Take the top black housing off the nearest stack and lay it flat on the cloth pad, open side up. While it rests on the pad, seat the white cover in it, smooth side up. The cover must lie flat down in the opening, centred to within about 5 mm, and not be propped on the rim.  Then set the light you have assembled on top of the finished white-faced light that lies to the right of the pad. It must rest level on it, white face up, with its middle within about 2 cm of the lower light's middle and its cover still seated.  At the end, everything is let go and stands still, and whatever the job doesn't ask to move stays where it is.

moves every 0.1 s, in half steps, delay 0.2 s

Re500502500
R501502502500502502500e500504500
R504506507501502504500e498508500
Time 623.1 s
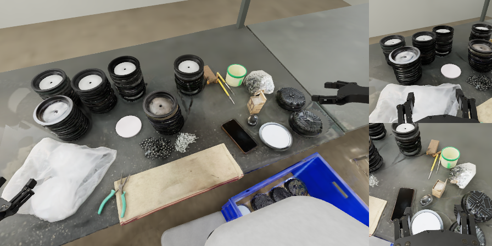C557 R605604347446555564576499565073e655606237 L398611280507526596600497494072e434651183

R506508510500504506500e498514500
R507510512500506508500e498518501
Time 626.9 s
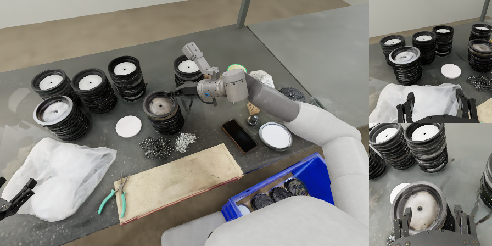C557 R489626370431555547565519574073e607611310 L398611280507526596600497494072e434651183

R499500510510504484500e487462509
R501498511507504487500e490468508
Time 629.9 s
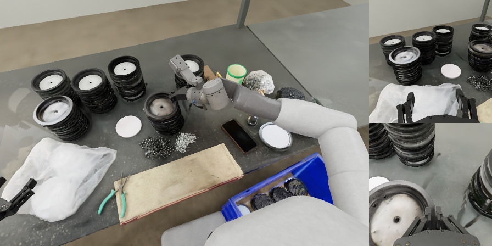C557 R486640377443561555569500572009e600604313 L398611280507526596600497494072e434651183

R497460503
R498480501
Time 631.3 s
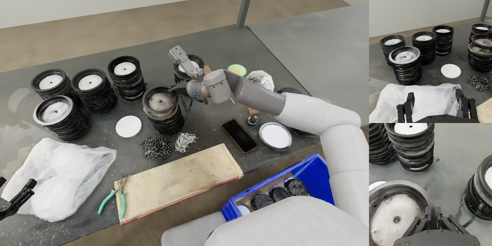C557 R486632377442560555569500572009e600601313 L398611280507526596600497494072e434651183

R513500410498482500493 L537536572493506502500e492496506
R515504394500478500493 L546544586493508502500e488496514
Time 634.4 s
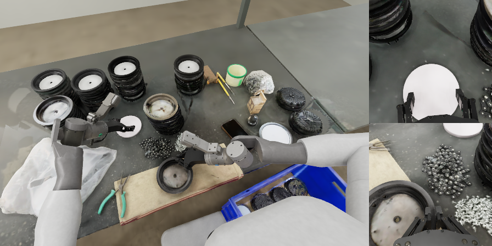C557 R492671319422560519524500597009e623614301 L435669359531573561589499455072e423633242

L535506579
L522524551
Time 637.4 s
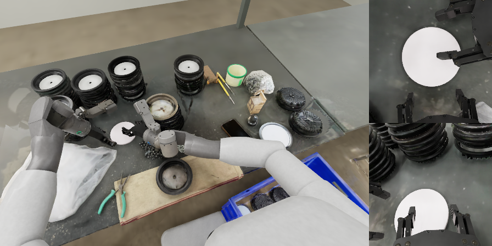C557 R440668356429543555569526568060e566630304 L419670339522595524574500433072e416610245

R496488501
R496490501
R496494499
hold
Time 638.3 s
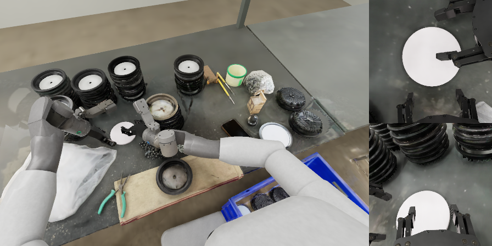C557 R439667356429542556569527568060e565629304 L419670339522595524574500433072e416610245

R493532511 L507534504
R497530505 L508530502e500492502
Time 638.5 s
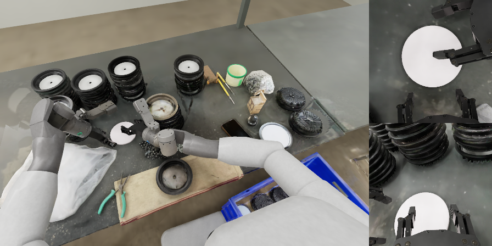C557 R438668358428542556568527568060e564630303 L419672339521595524574500433072e416611245

R498524501 L506524501e498486500
R498520500 L492516498
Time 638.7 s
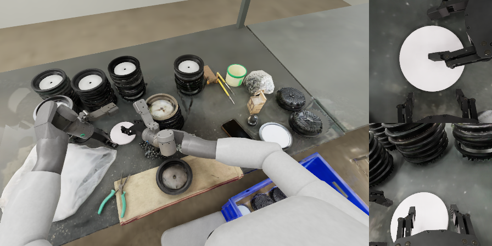C557 R437671359428542556568527568060e563630303 L420675340522594524574500433072e416612245

R499516498 L496514499
R496510493 L505508503
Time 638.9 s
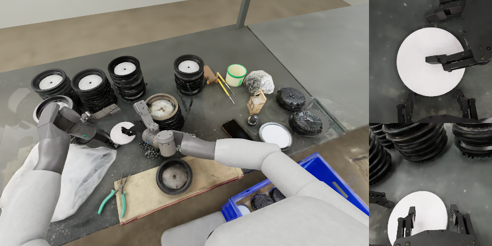C557 R437672359428542556569527568060e562630302 L421677340522594524574500433072e416610245

R490506489 L508506508
R490506489 L510506509e504486509
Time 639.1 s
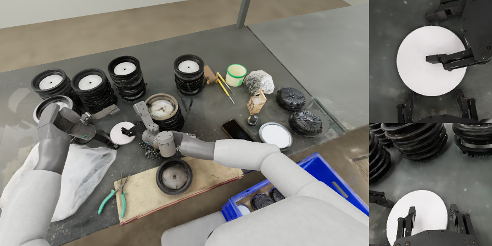C557 R437674359429542556569527568060e561631302 L420678340522594525574500433072e416610246

R491506487 L511506507e502484509
R490504483 L506506501
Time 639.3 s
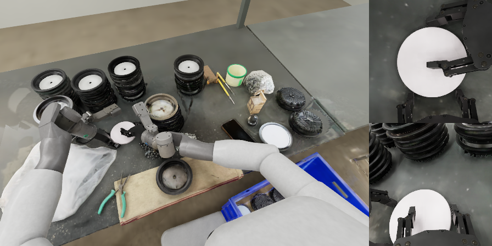C557 R436674359429542556569527567061e560631301 L421678341522594525575500433073e417610246

R492504483 L506504501
R491498485 L506500501
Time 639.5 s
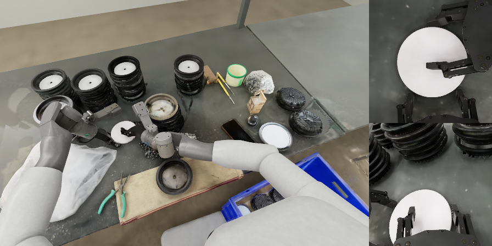C557 R436674359429542557570526567061e560631301 L421678341522595525575500434073e417608247

R491492485e499488506 L506494501
R491482485e501484511 L506484501
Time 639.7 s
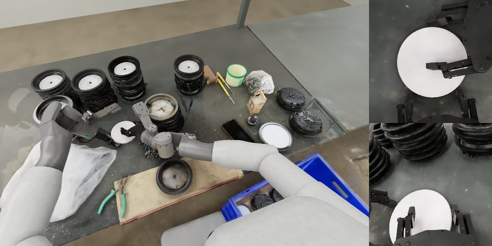C557 R436674359430542557570526567061e560631301 L421678341521595524575500434073e417608247

R491474485 L505474503e496472501
R493472488 L507468504e496468499
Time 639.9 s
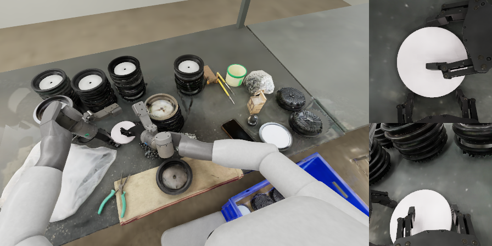C557 R436673359430542557570526566062e560630302 L421677341521595524575500433073e417607247

R491474485 L503468503
R491480487 L505476505
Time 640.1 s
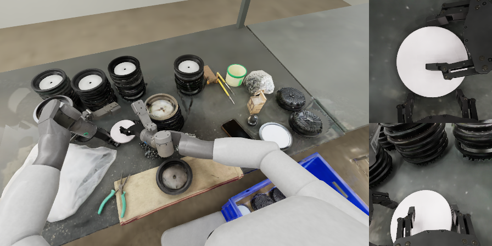C557 R436670359430542557570526567062e561628303 L421675341521595524575500434073e416605247

R493486488 L505482503
R493494486 L507488504
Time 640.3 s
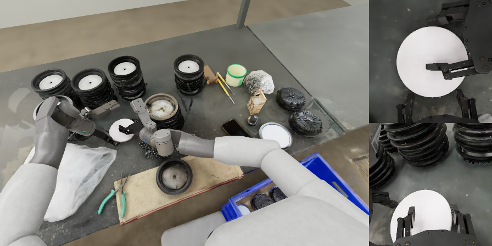C557 R436668359430542557570526567062e561628304 L421673341521595524575500433073e416603247

R493498486 L507494504
R493500488 L505496503
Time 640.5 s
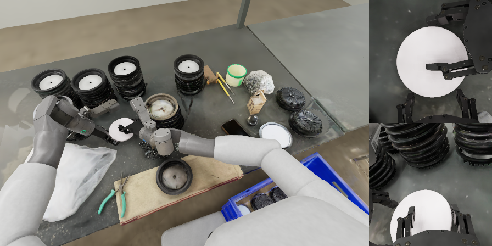C557 R436667359430542557570526567062e561627304 L421671341521595524575500434073e416603247

R491500487 L505496503
R491500487 L505496503
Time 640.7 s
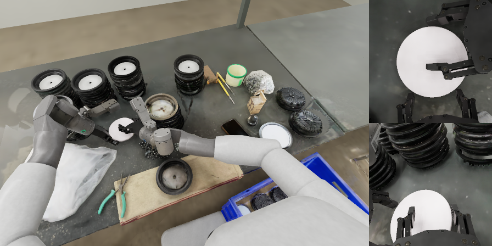C557 R436666359430542557570526567062e561627304 L421671341521595524575500434073e416603247

R491500487 L505496503
R493500488 L505496503
R493500488 L505496503
R493500488 L505496503
R493500488 L505498503
R493500488 L505498503
R493500488 L505498503
R493500488 L505498503
R493500488 L505498503
R493500488 L505498503
R493500488 L505498503
R499494481 L512492495
R505488472 L518486486
R514480460 L527474476502500499500
R520474454500496502500 L533468467
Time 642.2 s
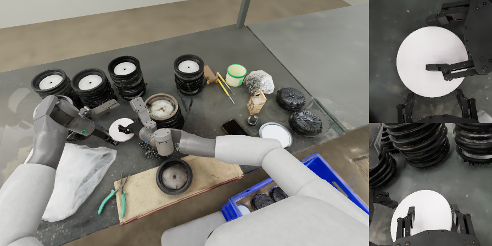C557 R437666358430542557570526567062e562627304 L422671340521595523575500434073e415602246

R529468441500494502500 L542462457502498499500
R537466435498492500500 L552458449e476476450
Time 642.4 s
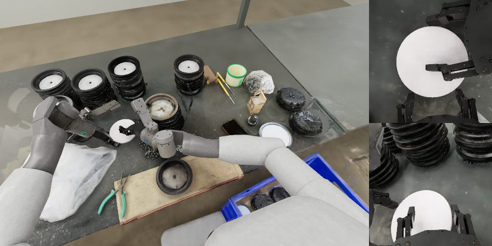C557 R439663354430542557570526567062e566627305 L424669337521595524575500434073e413602242

R545466429498490500500 L559458445502498500500e478478449
R550470426500490502500 L562462442
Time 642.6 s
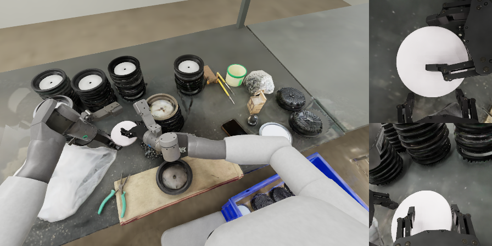C557 R443660350429542556569526568062e571627306 L429665332521595524576499436073e411601237

R560478429498486501500 L572472444502498500500
R563486431498482501500 L578478446502496499500
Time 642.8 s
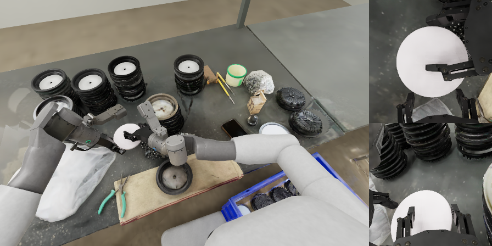C557 R448656344428542555567525569062e577627308 L434661325520595524578500437073e409599232

R569494433498476501500 L581488449502494499500
R569500431496472501500 L580492446501494502500
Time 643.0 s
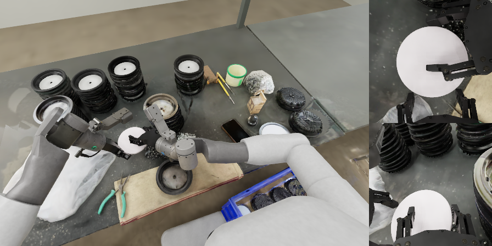C557 R455654338426542552565526572063e586627308 L441659320520595525579500439073e408598229

R573506434496472501500 L584498445501492502500e502444486
R573510432496470501500 L587502444501492502500e502470492
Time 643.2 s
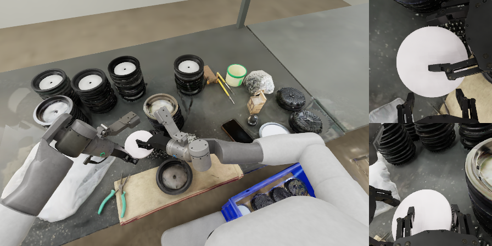C557 R463653333422542546559526577063e596625307 L449659315520595525581498441073e407593226

R575516434496472501500 L586506446503494503500
R576518437496476501500 L588510448504494501500
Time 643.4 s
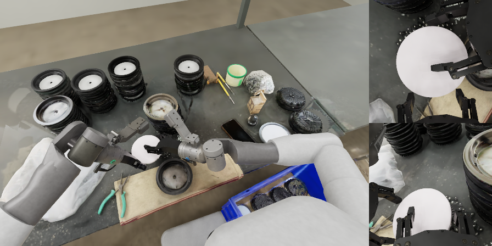C557 R471653327417542537551527582063e606623306 L457659309519595525583499444073e407588225

R572524438496480499500 L583514451
R567526439498482500500 L576516453502498500500e512468519
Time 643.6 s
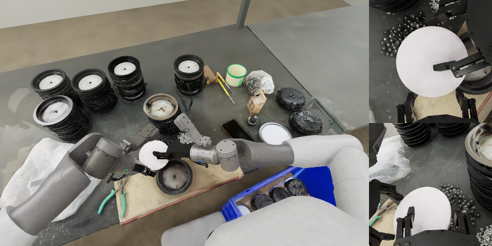C557 R478655322414542529543528586063e616620302 L465660303517595527585500447073e407587225

R556524444498488501500 L564518459e511470521
R544524449496494501500 L550518465
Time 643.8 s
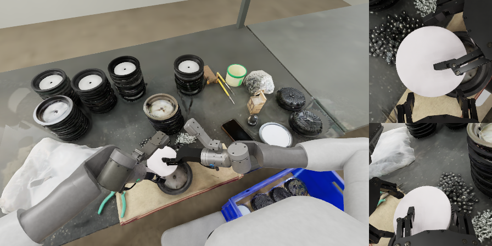C557 R486657317413542524538528588063e624618299 L473662298516595527585500448073e408586227

R531520458496496499500 L537514475500500498500
R523516465 L530510481
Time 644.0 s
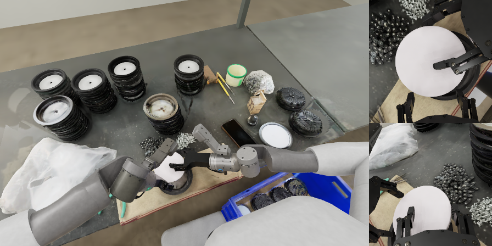C557 R491659313412542522535528589063e629616295 L479664294516595527586501448073e409583229

R510506476 L516506494
R503502482 L508502500
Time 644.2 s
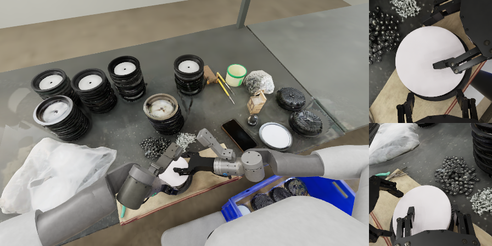C557 R495661310412543521535528589063e632616293 L482666291516595527586500448073e410583230

R497498487 L503498505
R497498487 L503498505
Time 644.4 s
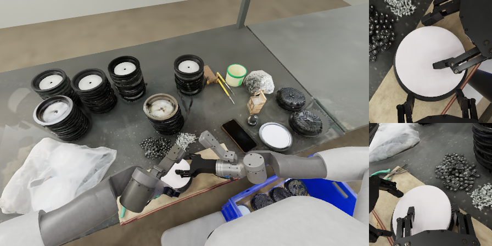C557 R496662309412543521535528589063e633615292 L484667290516595527586500448073e410582231

R497498487 L503498505
R497498489 L503498505
R497498489 L503498505
R497498487 L503498505
R497498487 L503498505
R497498489 L503498505
R497498489 L503498505
R497498489 L503498505
R497498489 L503498505
R494502484 L500502502
R491508479 L497506497
R489512479 L497510495
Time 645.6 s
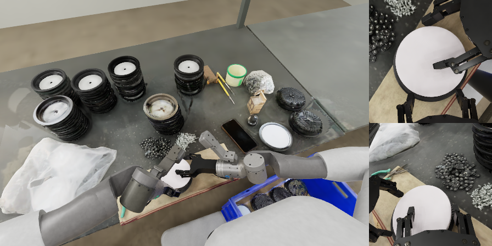C557 R496662309412543521535528589063e633616292 L484667290516595527586500448073e410583231

R488514481 L497512495
R492512483 L500510500
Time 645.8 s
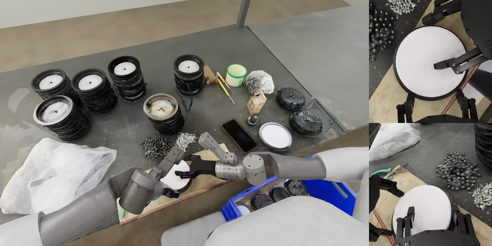C557 R495663308412543521535528589063e633616292 L483668289516595527586500448073e409583230

R495510486 L503510503
R498504493 L503504503
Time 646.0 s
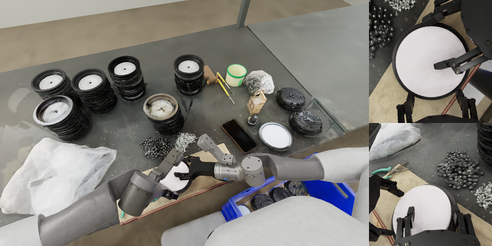C557 R495664307412543521535528589063e632617292 L482669289516595527585501448073e409584229

R498500500 L502498500
R503496505 L498494493
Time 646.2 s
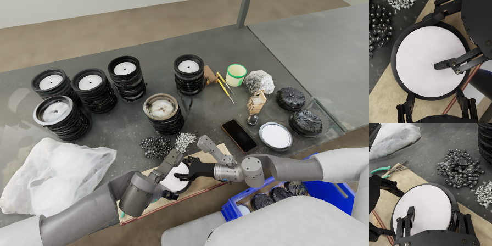C557 R495665307412543521535528589063e632617292 L482670288516595527586500448073e409585229

R507492512 L495492488
R507494512 L496494493
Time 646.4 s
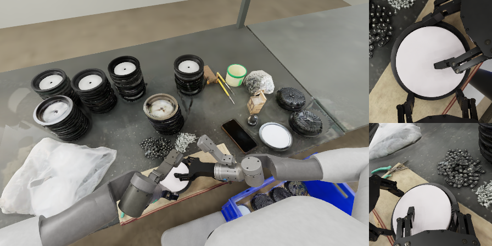C557 R495665307412543520534529589063e632617292 L482670288516595527586500448073e409585229

R507500514 L496498499
R506502510
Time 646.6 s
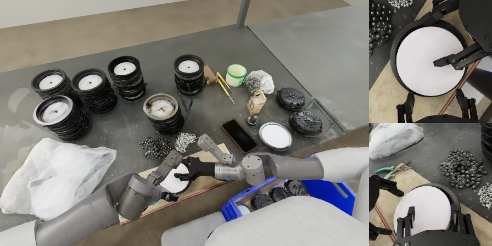C557 R495664307411542518533530590062e632617292 L482669287517595528586500448073e408585227

R506502510
R506502510
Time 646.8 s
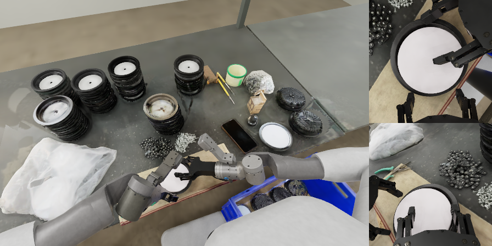C557 R495664307411542518533530590062e632617292 L482669287517595528586500448073e408585227

R504502509
R502502509
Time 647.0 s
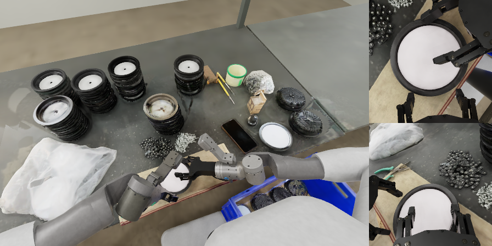C557 R495664307411542518533530590062e632616292 L482669287517595528586500448073e408585227

R502502507
R501500504
